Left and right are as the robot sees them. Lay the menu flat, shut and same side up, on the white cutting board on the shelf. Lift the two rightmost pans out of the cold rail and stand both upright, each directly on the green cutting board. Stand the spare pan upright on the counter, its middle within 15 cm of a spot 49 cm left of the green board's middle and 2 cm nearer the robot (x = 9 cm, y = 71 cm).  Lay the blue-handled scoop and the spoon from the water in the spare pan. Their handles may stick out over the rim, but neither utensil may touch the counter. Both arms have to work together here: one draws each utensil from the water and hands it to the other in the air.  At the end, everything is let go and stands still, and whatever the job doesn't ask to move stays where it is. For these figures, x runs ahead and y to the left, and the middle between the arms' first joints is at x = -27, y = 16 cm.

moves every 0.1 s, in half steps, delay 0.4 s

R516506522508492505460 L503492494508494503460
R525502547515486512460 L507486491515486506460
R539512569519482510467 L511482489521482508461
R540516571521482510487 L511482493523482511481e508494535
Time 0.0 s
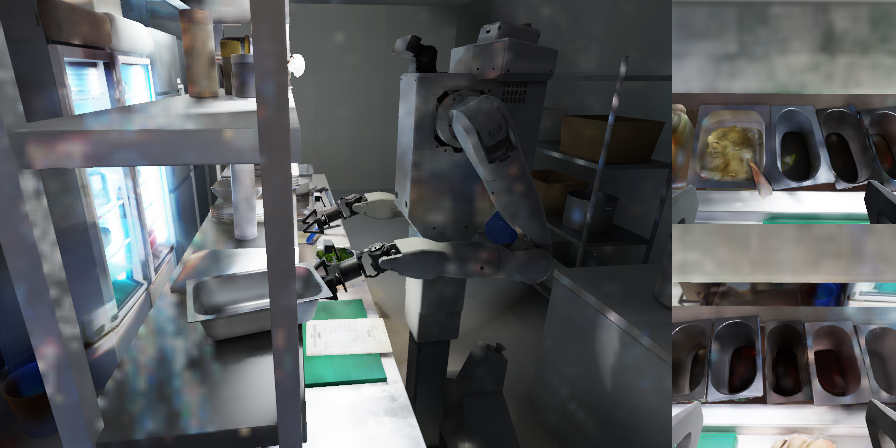C520 R465635623408539490489501599089e624621635 L478631497408536489488500599089e635622522

R536514554519482510500 L511486493521482508500e510494515
R536514554517484512500 L511486489517484508500
R536512558519482514500 L511482489519484510500
R534514558519484512500 L511484489519484510500e508494515
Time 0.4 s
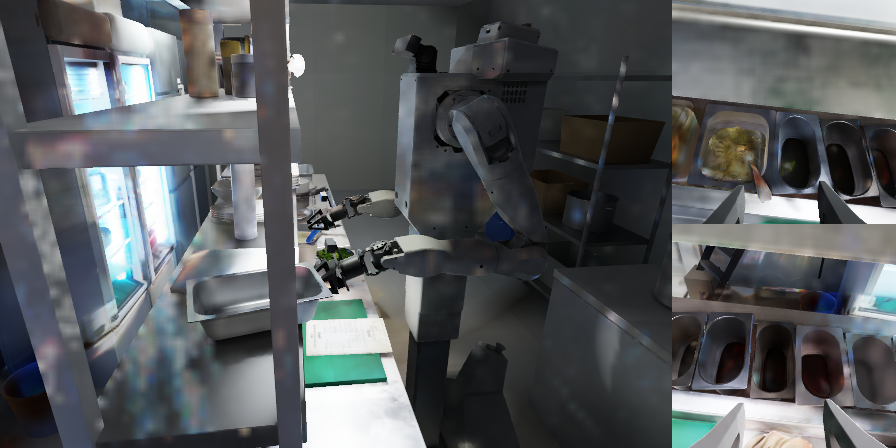C520 R470636631407533484480492598042e629616645 L479628494407534484480490597036e634621527

R534518558519484512500 L511486493521484510500e512494501
R534516558517482514500 L511484491517486510500
R532518558517484512500e516478520 L511482487517486508500
R530520560517484512500e511486511 L509484489521484510500e508496501
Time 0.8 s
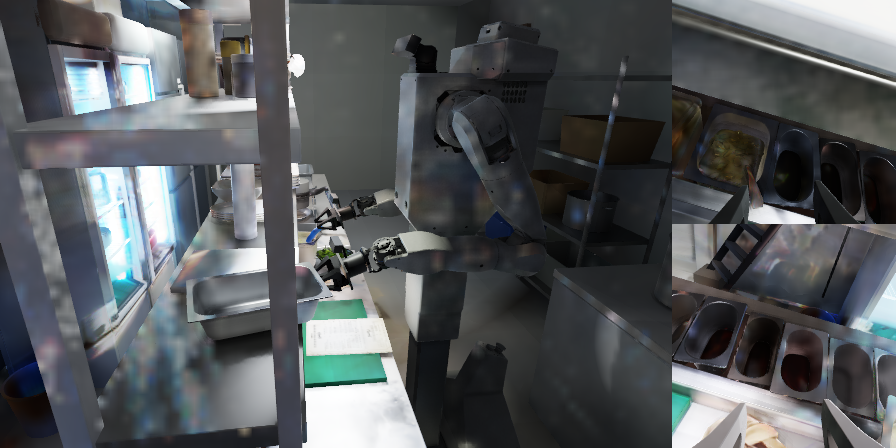C520 R478639642407527476470479593041e636609658 L481625491407530478470476592034e635621532

R528522557514484516500 L509484489521484512500e512496485
R526524553514484516500 L509484489515488510500
R522526559517484514500e493500511 L511484487517486510500
R519530562516484516500e485508504 L511482491521484512500e509496493
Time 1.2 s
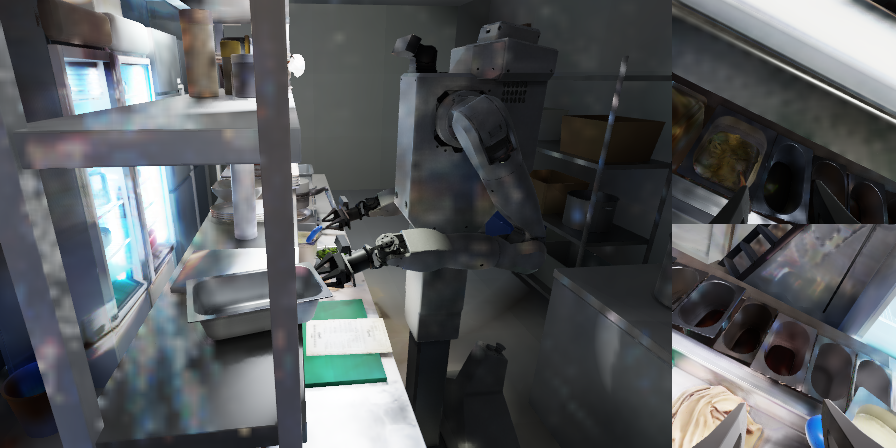C520 R485643654408523468461465585041e640603666 L482621489408527472463462585034e636620534

R517532560514488516500 L511484491521484512500e515496475
R497536548514486518500 L511480487517486514500
R479542546516482520500 L514478479520480516500
R470522535512488515500e447532508 L509488491519486512500e507498487
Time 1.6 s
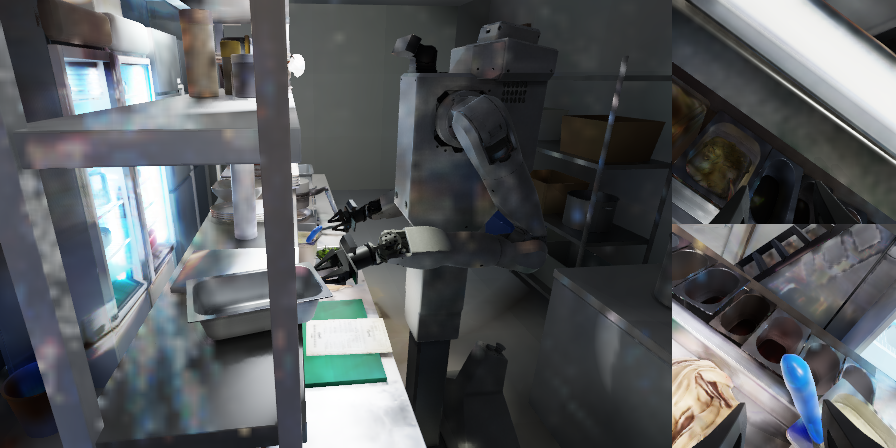C520 R491649665411517459456452576041e639601669 L484617486409523466459448575034e637619534

R476498515505496509500e472520497 L509486491521486512500e511500469
R487486494 L510478483520486516500e510500467
R497496494 L515472475522480521500
R496494496 L514474481526480523500
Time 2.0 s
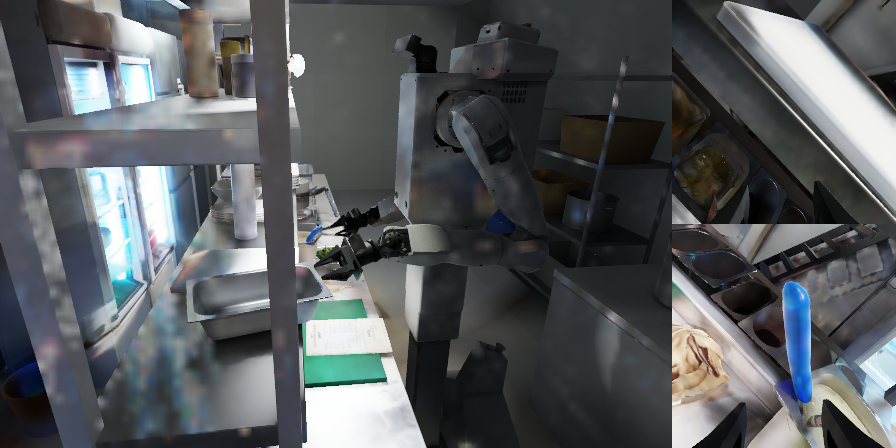C520 R492659676414512451454441566041e634604671 L486613483411519458457435562034e638619534

R496492498 L514476481528480523500e500500498
R494492497 L514474479526480523500e505502474
R496496498 L511470477519484524500
L510470479521482524500
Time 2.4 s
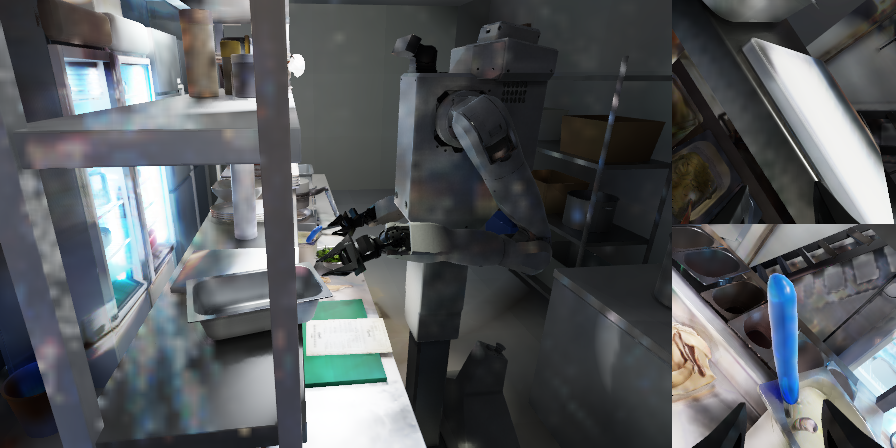C520 R490658676414510451455439565041e630607671 L488608479414514451460422548034e639619531

L510476481525482525500e493504493
L510472479525482527500e495506471
L507468473519486528500
L505470472519486528500
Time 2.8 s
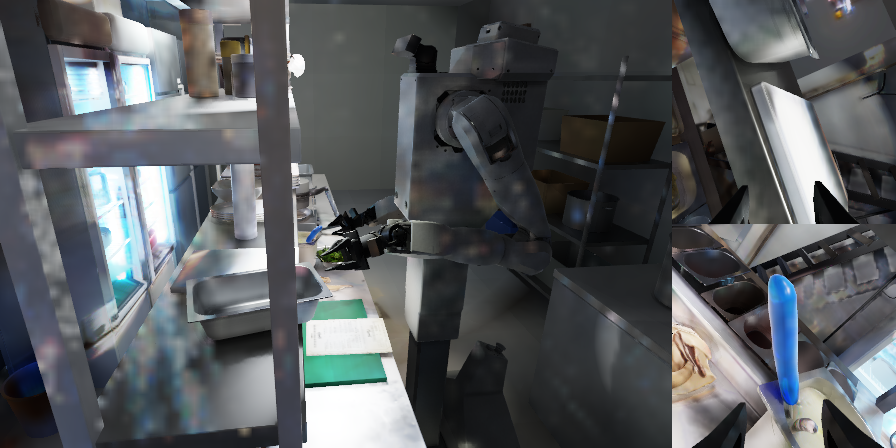C520 R490658676414510451455439565041e630607671 L491602474419508442470409529034e638619531

L502486486514490516500e490508477
L493494487511494509500e491508453
Re499506490 L488492483505498507500
Re499506488 L490492479503496506500
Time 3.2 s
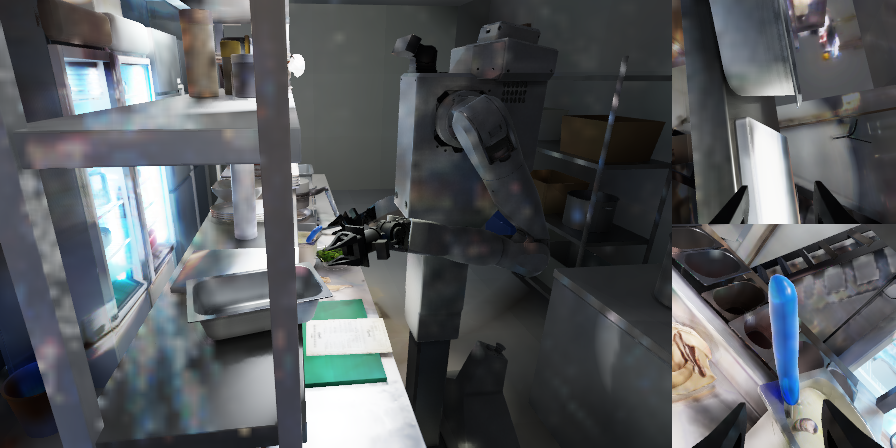C520 R490658676414510451455438565041e630607671 L493596469425502434487402512034e636620529

L489496487505496507500e482508484
R498496504 L491502489508496505500e486506482
R498498504 L491502489506498505500
L491498491504498504500
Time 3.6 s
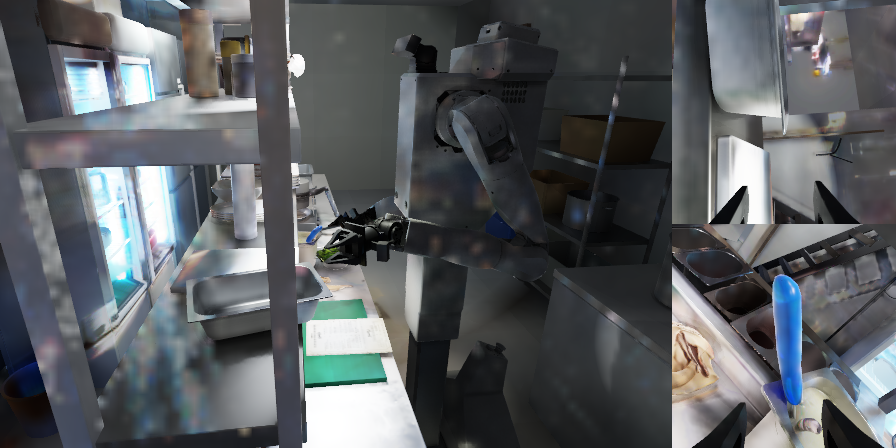C520 R491659676414511450455439565041e631607671 L492593465428500431494400506034e634622525

L493500489504496504500
L495502491504498502500
L498504496
L500506500
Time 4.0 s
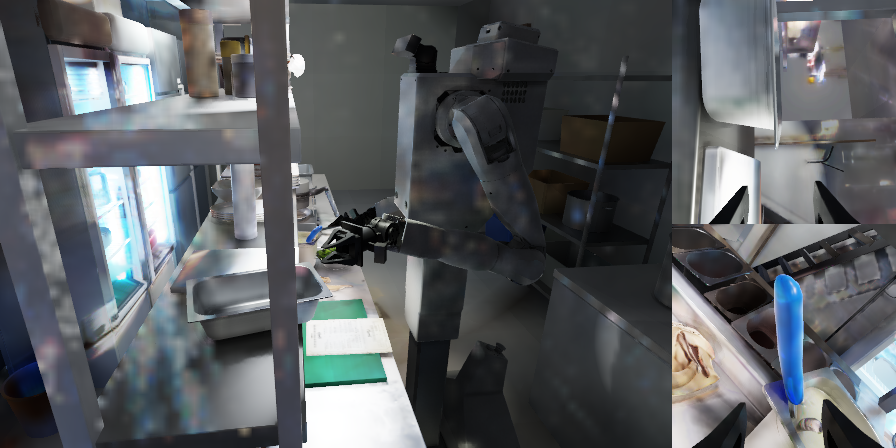C520 R491659676414510450455439565041e631607670 L490592463429499429498400503034e631623523

L500506502
L500506502
L500506502
L500506502
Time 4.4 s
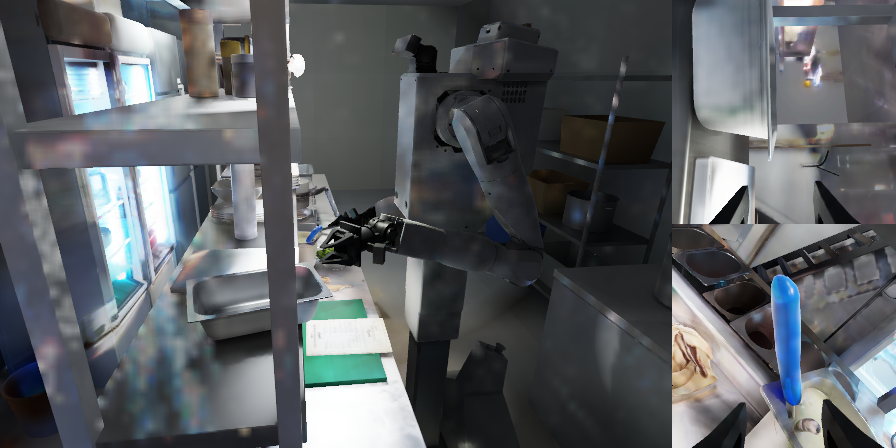C520 R490658676414510450455439565041e630607669 L489591461430498429500400503034e629624523

L500504502
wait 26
R481500490504502498500 L485504486
R462502480508502499500 L473506471
R447502472508504499500 L464504464
R441498469508504499500 L464498466
R445502470508504499500 L471496475
R449500472508504499500 L476498479
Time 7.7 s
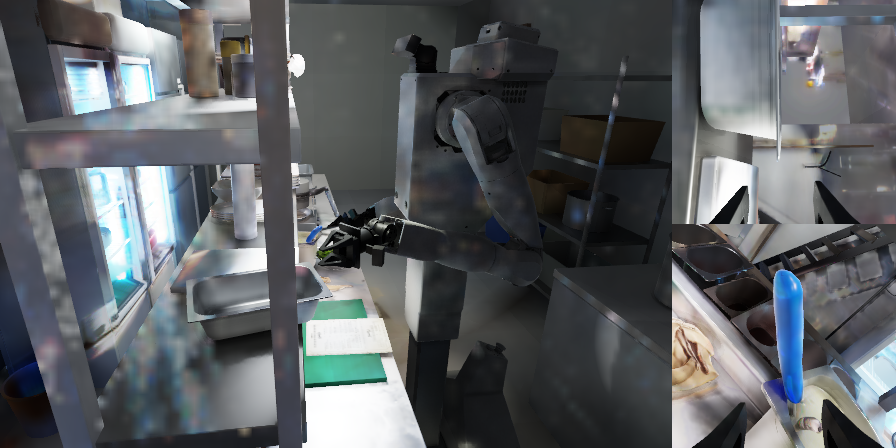C520 R489659676414513451455438564041e629608669 L488593460430500428500400501034e628624522

R460502478e476510501 L485496488500500500466
R470502481e481506508 L493496493500500500466
R485502490 L496496498498500502481
R492500501 L496504498
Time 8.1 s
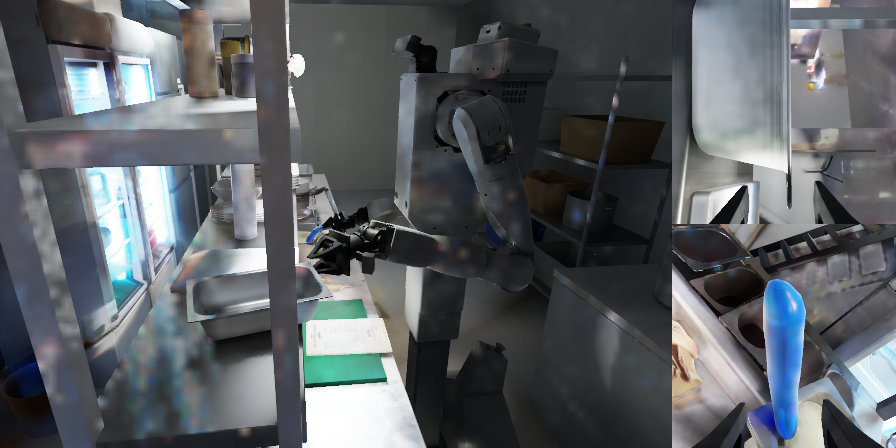C520 R478660671413517455455434560041e624613666 L482594454431500428500400501034e621627519

R498502502502500500460 L504484498
R498502500502500500460 L510468499498500502500
R502480496500500500474 L514454500496500504497
R505454492500500500480 L516442500491500507497
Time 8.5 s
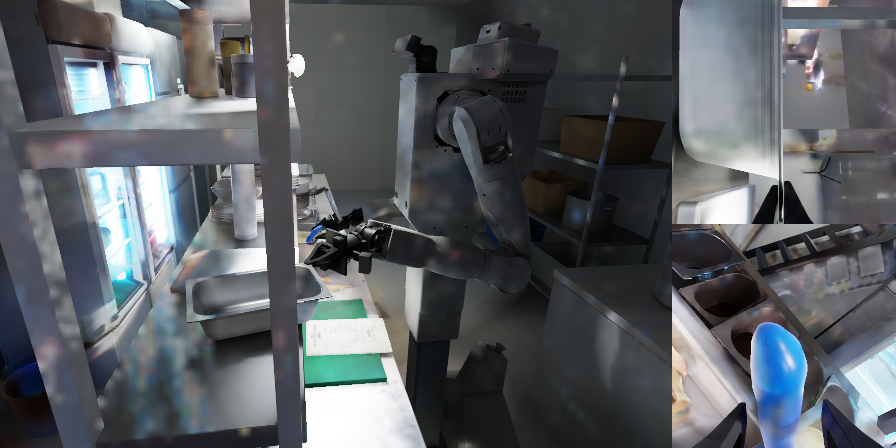C520 R472659666412516455456433560041e620615666 L481593453431499428501400501003e619627518

R507436493500500500480 L512450499489500507497
R507428493500500502480 L506460499489500507497
R505424492 L502466498491500507497
R505422490 L502466498491500507497
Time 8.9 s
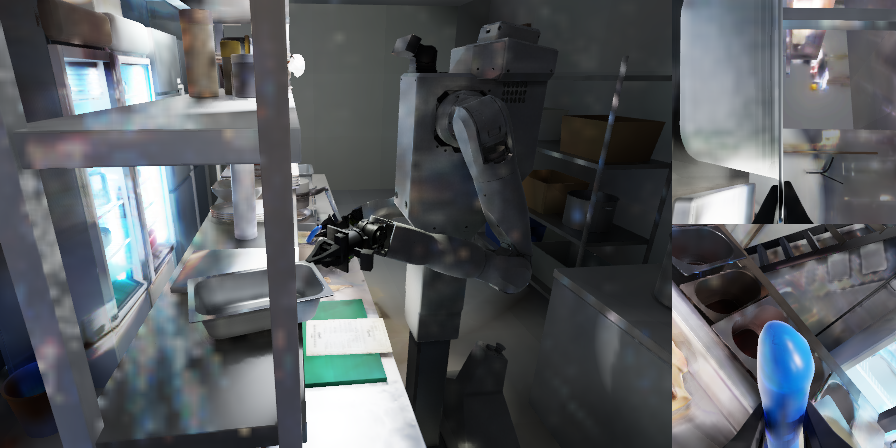C520 R472659666413518455455434560020e620614666 L482591453430502428499400498003e619627517

R505430490 L502468498491500507497
R505430492 L502466498491500507497
R507432491 L502474498491500505497
R505432492 L500484498
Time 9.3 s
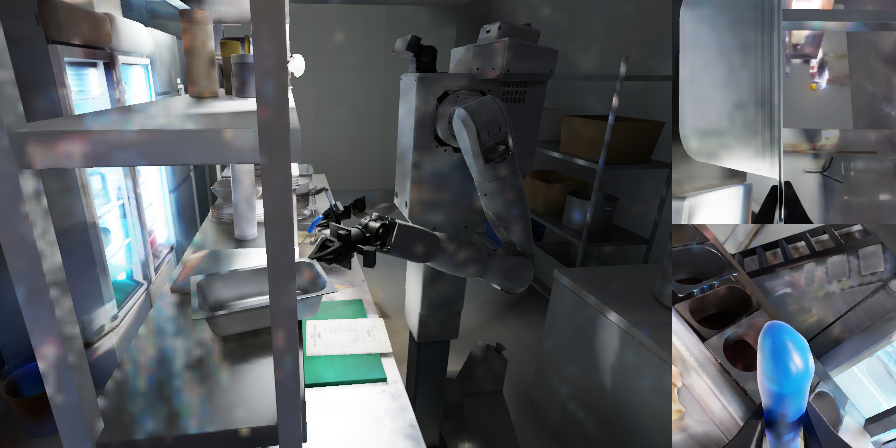C520 R474646665413519455455434560020e625611668 L483590453430502428499400498003e620627517

R503456494 L500494500
R503468494
R505468494e506504487
R502462496e504506482
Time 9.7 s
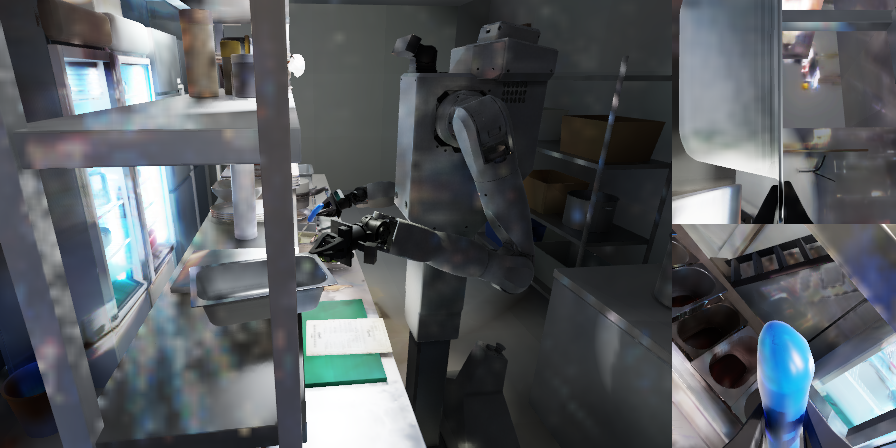C520 R474632664412519455455434560020e629608670 L484586453430497428502400502003e620627516

R502468498
R501476494
R500476498
R500478500e500508484
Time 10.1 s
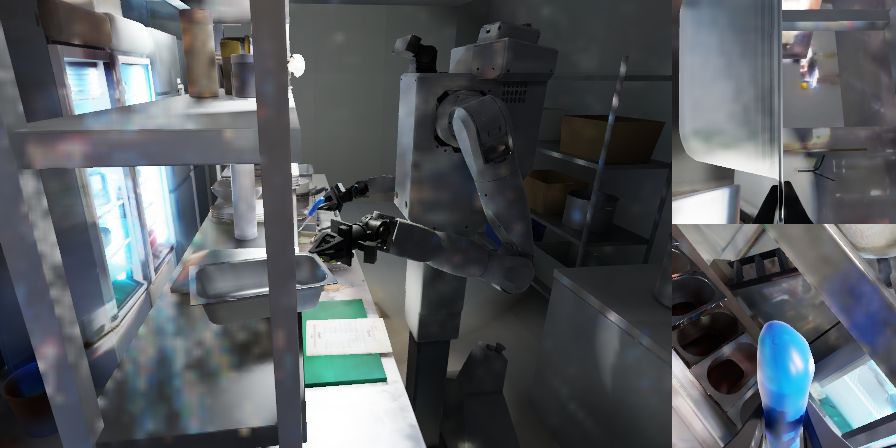C520 R476626663413520455454433559020e630607671 L484586453430497428502400502003e620627516

R500480496e500510480
R500478498
R500482496
R500488500
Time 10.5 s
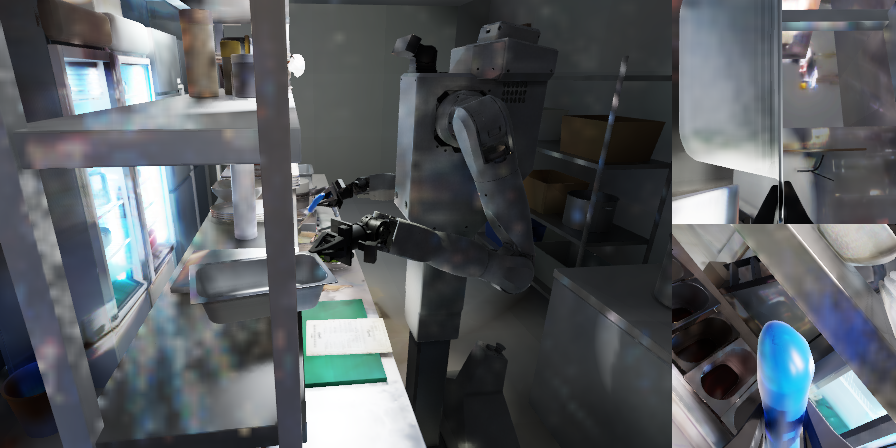C520 R476622663413519455455434559020e630608669 L484586453430497428502400503003e620627516

R500492500e499506490
R498494500e499506490
R498492500
R498494498
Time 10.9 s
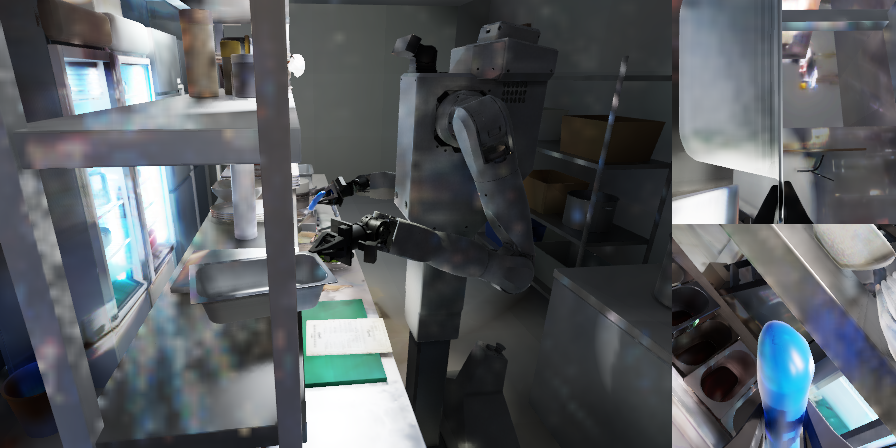C520 R476620662413519455455434560020e631609667 L484586453430496428502400503003e620627516

hold
hold
hold
L530504499498496504497
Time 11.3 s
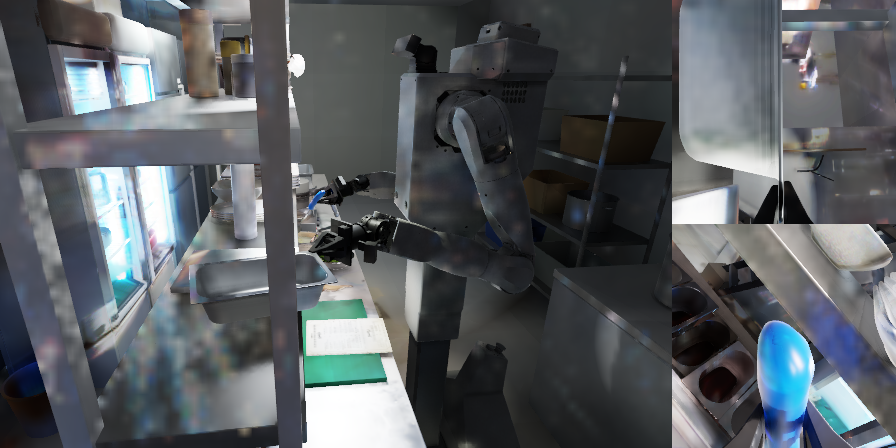C520 R476619662413519455455434560020e630609666 L484586453430496428502400503003e620627516

L558510500495494508497
L550514500498494504497
Re498510484 L555532498502494500497
Re496512479 L561528499502494504497
L577516498493494507497
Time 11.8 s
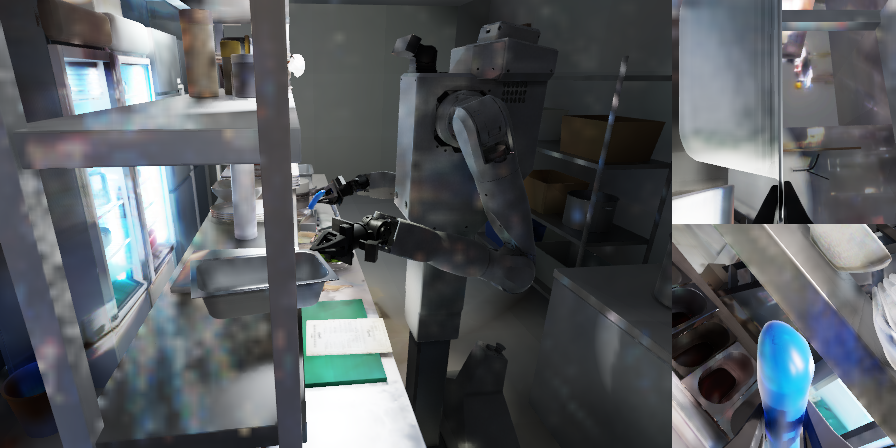C520 R476619662413519455455434560020e630609666 L486584453431492428506400506003e622626517

L553520496
L551530498502494500497
L559526498500494504497
L575522498493492505497e570456522
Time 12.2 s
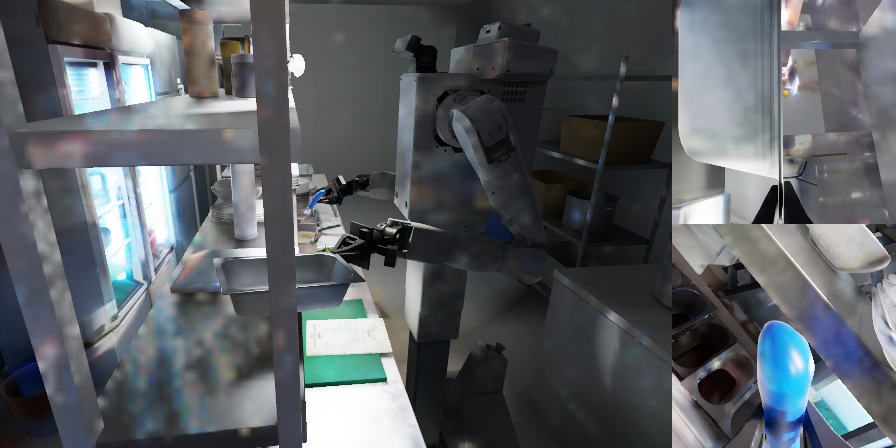C520 R476619662412518455456434560020e630610664 L498586453434486426510401509003e634622523

Re496510481 L553528496e554466504
Re496510479 L549536497502496498497
L552530500498498504497
L571532498495494506497
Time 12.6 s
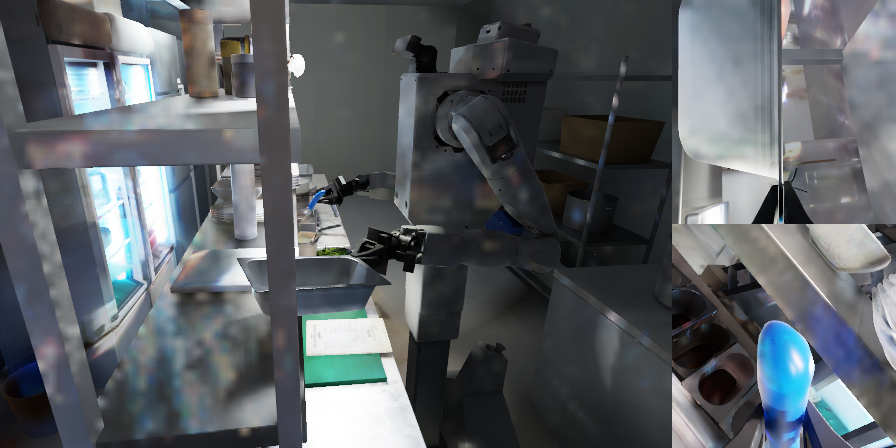C520 R476619662412518455455434560020e630611663 L509589453437481424514402513003e644616529

L551538494502494500497e541466511
L545550495504496496497e538470500
L545544497498498500497
L557544496496498502497
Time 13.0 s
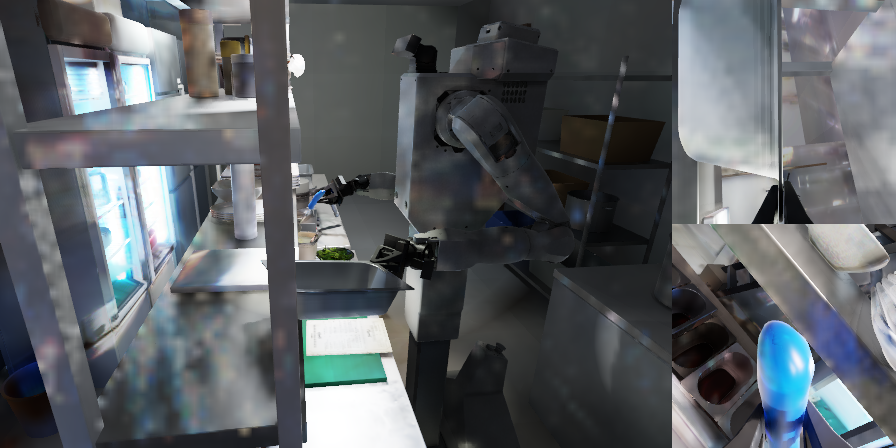C520 R476619662412518455456434560020e629612661 L519592453439477424517403516003e654610532

Re496508485 L543544495e528474501
Re496508483 L535556496504496496497e525478491
L533558496
L537564492
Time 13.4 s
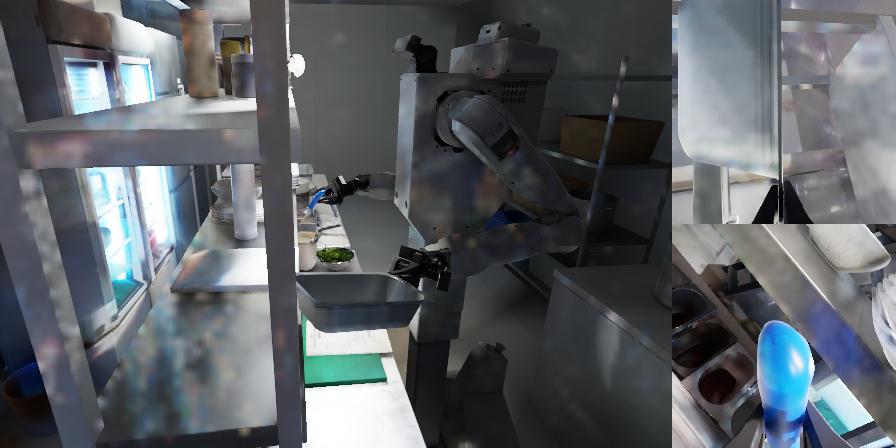C520 R476619662412518455455434560020e629612661 L529600452442475423519403517003e661603534

L527550493
L523556492505498494497e512492485
L517564492e509496477
L515578492503502494497
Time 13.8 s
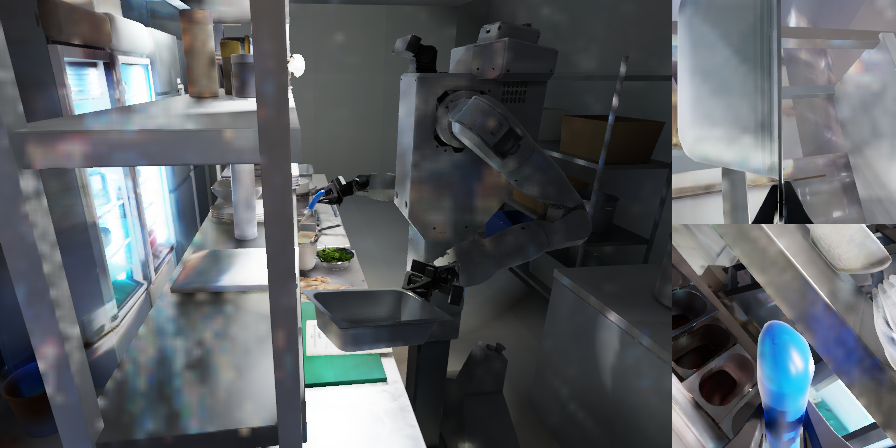C520 R476619662413518455455434560020e629613659 L536609452443475422519403517003e665599535

L511556491505500494497
L505550492504502496497
L499556492504502496497
Re497506490 L499578490507502493497
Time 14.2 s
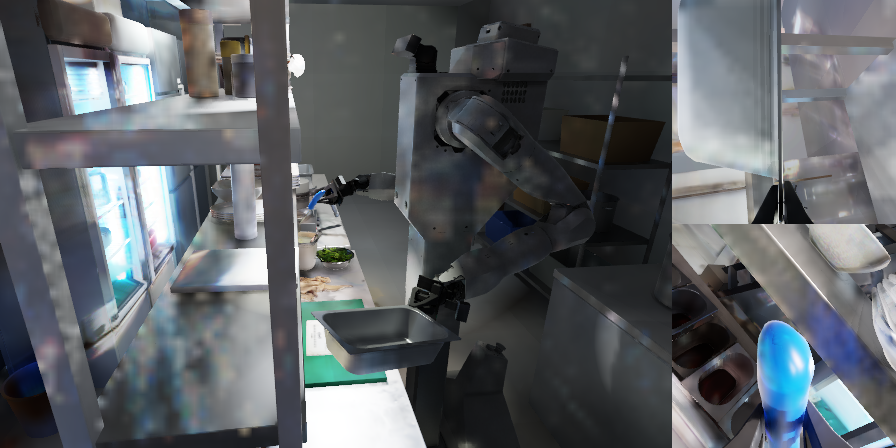C520 R476619662413518455455434560020e629613659 L540621451443477421517403516003e666598534

Re497506490 L501558490507500495497e494510481
L495552491504502496497e490512479
L489558491502506496497
L485576488505506494497
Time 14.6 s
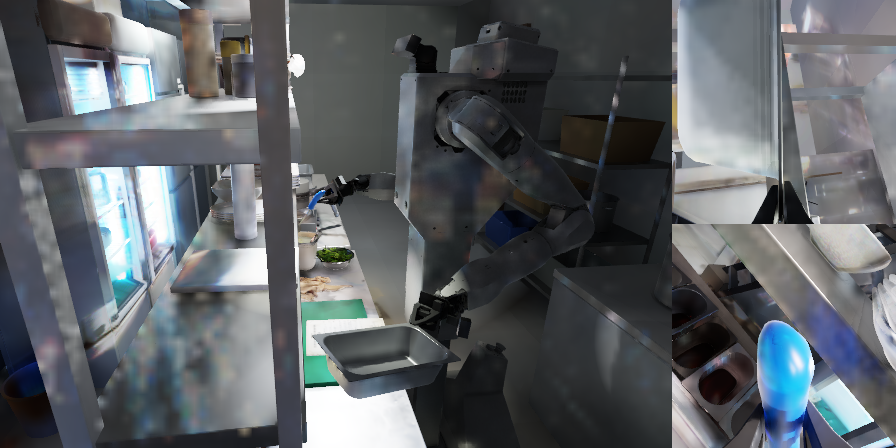C520 R476619662413519455455434560020e629613659 L541632450441481422514402513003e665600533

L493554491505502494497
L491550493505502494497
L485558492505504494497
L481578488507504493497e467530492
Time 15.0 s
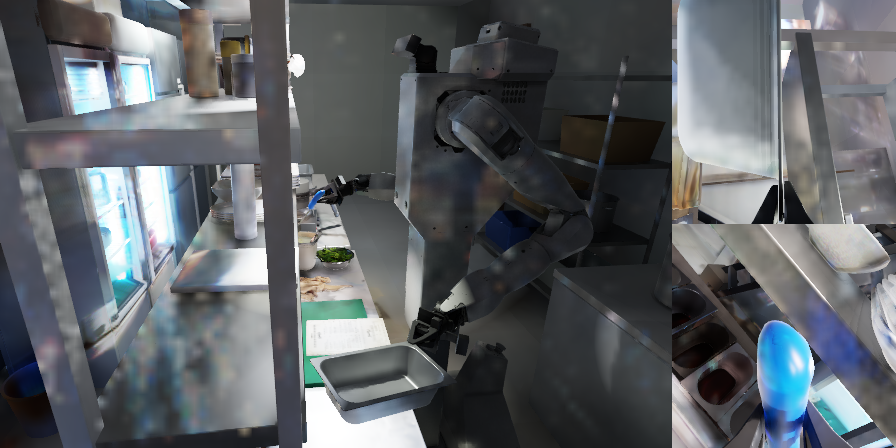C520 R476619662412518455455434560020e628614658 L540644448438485423511401510003e663602529

L487552491505502494497e474520499
R502508480504498502490 L487548493504502496497
R504514460506494505490 L487558491502502496497
R508516449505494507490 L483580488507502493497
